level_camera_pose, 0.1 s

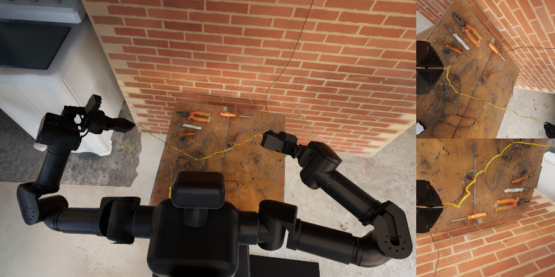R 257 969 564, -28 72 64, 30 -56 77, 2. L -332 929 589, 69 67 28, 38 -1 -92, 2. Camera 1319, 0 87 50, 100 0 0
R564742391472572564530444577002 L417732397569567528538499408002

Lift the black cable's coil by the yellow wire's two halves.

R565734391473571564530443576000 L417724398569567529539500408000
